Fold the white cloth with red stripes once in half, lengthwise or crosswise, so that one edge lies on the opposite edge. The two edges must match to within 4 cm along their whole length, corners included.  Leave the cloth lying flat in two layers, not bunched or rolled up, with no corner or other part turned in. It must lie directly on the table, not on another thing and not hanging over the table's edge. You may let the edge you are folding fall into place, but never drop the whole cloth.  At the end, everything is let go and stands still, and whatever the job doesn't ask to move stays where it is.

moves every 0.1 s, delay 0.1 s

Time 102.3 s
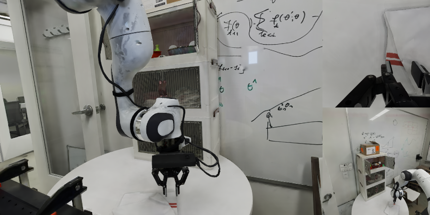C510 R506610402500600499400500499035e468449357

R507512503
R506509503
R505506503
R504503503
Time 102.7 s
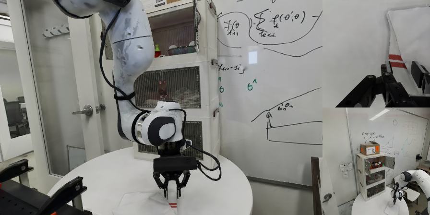C510 R507613402500600499400500499035e469452357

R504502503
R503501502
R502501501
hold
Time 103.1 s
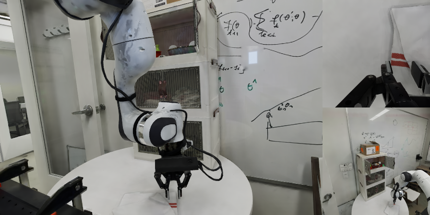C510 R508613403500600500400500498035e469453357

hold
hold
hold
hold
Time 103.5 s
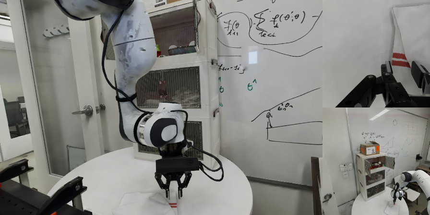C510 R508614403500600501400500497035e470454356

hold
hold
R501502499
R502505499
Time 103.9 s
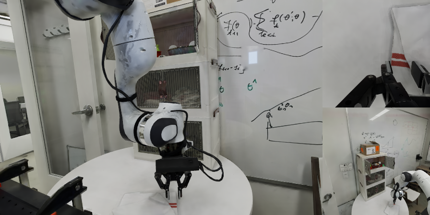C510 R508614403500600500400500497035e470454356

R503507498
R504510499
R503511499
R503511499
R503511499
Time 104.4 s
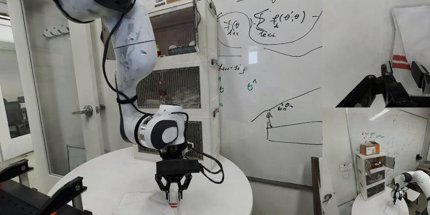C510 R508615403499600500400499497035e470455356

R503511499
R503511500
R503511500
R503511500
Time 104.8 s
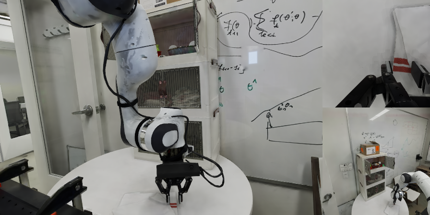C510 R508618403499600500400499497035e470458357

R502511500
R502511500
R502511500
R503511500
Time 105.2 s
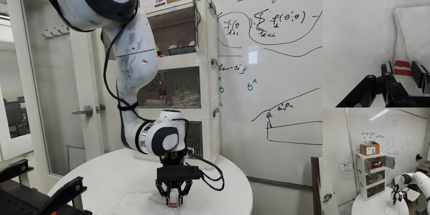C510 R508621403499600500400499497035e471461357

R503512500
R502514500
R502515499
R500500500
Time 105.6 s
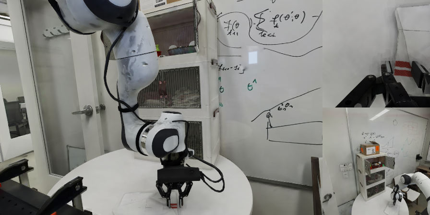C510 R508622403499600500400499497035e471462357

R500500500
hold
hold
R500500499500500500465
R500500499500500500465
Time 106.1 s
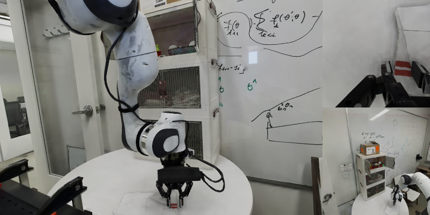C510 R509622403499600500400499497034e471462357

R500501499500500500468
R498502497500500500477
R496503497499500500487
R496503497499500500491
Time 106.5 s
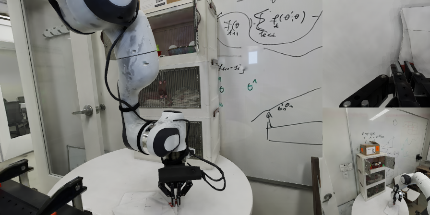C510 R509622404500600500400500497009e471462356

R496502498500500500491
R497502498500500500491
R497502498
R497502498
R497502498
R498502498
R496489498
R495476498
R489459498
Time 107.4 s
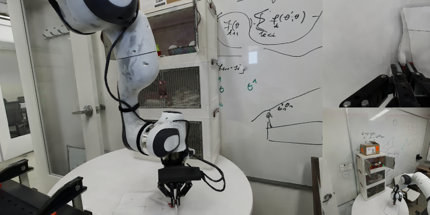C510 R509622403499600500400499497009e471461356

R486443499
R489447501
R493457501
R497471499
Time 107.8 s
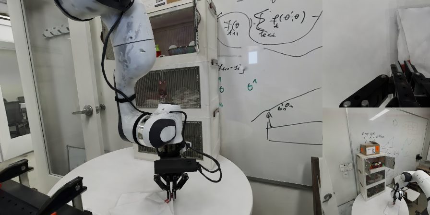C510 R506614403498600499400498496009e470454357

R499482498
R501487499
R503489501
R504492502
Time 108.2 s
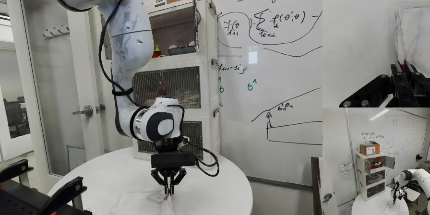C510 R504609403498600499400498496009e469448356

R504495502
R503498501
R502501500
R501502500
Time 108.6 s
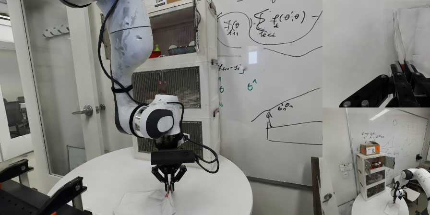C510 R505607403499600500400499497009e469446356

R501502500
R501502501
R501502501
R501502501
R501502501
R501502501
R501502501
R501502501
R501502501
R501502501
R501502501
R501502501
R501502501
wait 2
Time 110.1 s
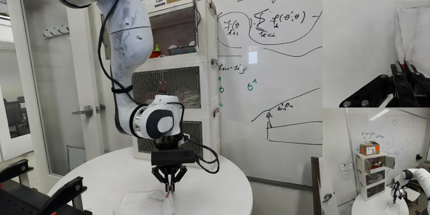C510 R505607403499600500400499497009e469447356

hold
hold
hold
R488479500
R477459500
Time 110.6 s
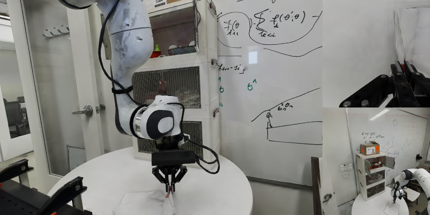C510 R505607403500600500400500497009e468446356

R463445499
R451434495
R444441491
R441451488
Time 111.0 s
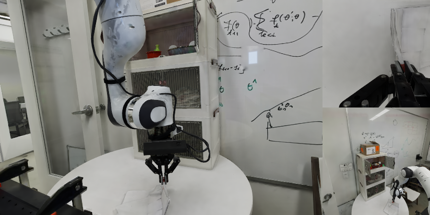C510 R498598406500600501400500497009e464438357

R449465486
R451482485
R453494486
R456502487
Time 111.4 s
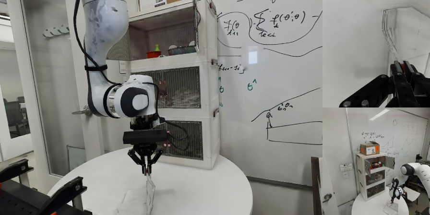C510 R485590405500600500400500496009e457428357

R457510489
R458516490
R463520492
R465527492
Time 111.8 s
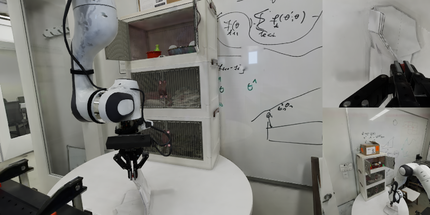C510 R471593404499600500400499496009e452429361

R467532493
R476528493
R479527495
R483526497
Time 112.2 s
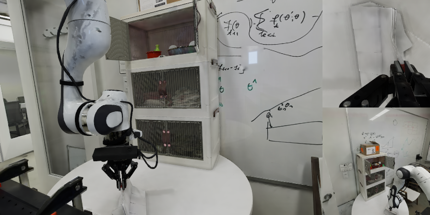C510 R461602402499600500400499496009e448435366

R486523499
R487522500
R487517500500502499514
R487515499499502499509
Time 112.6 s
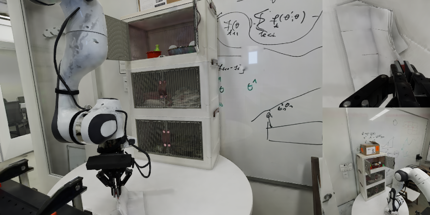C510 R456607402499600500400499496009e447439369

R483511498499501500518
R481505498499502500509
R484488498500502500533
R486473499500502500526
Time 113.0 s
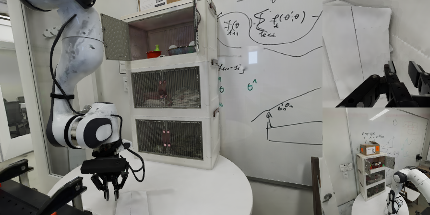C510 R452610402499600499400499496027e444442372

R492453497500502500540
R496435494500502500540
R501426492499502500540
R503422488498502501533
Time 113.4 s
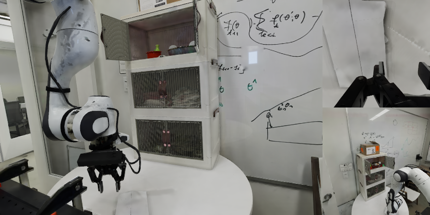C510 R450604404500600501400500496055e441437371

R501440485497502501524
R499459483497502502515
R496477482496501502506
R495489483496501502500
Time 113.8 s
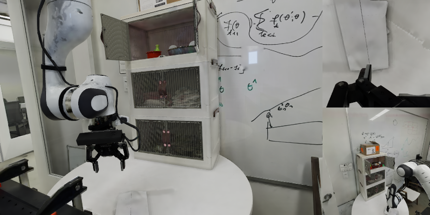C510 R452587405502600503400502496088e439422364

R495493485497501502500
R496494487497501502500
R497493490
R498493495
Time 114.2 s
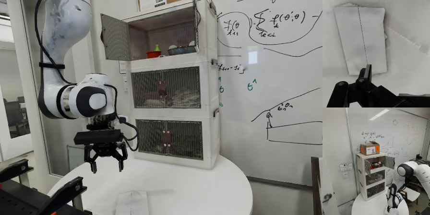C510 R451587403501600501400501497088e438421364

R499494498
R499496500
hold
hold
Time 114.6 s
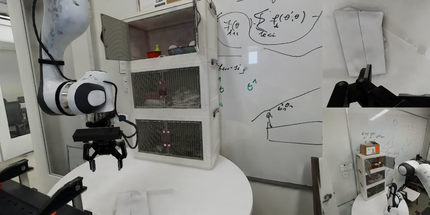C510 R450584401500600499400500498088e438418362

R500502501
R500503501
R500503501
R501503501
R501503501
R501503501
R501503501
R501503501
R501502501
R501502502
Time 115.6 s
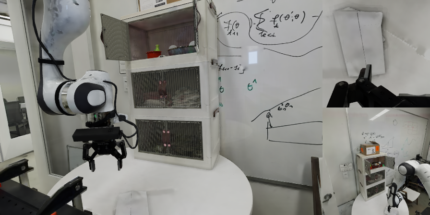C510 R450584401499600499400499497088e438418362

R501501503
R501501503
R501501502
hold
hold
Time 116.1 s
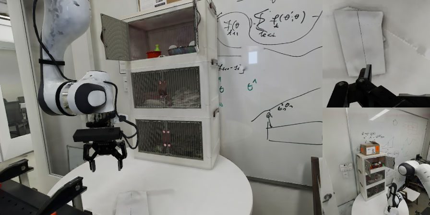C510 R450585401499600499400499497088e439419362

hold
hold
hold
hold
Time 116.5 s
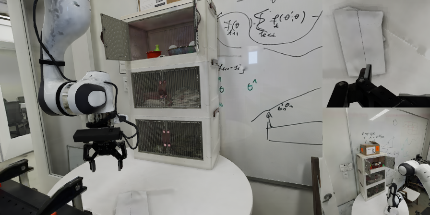C510 R450585401499600499400499497088e439419362

hold
hold
hold
hold
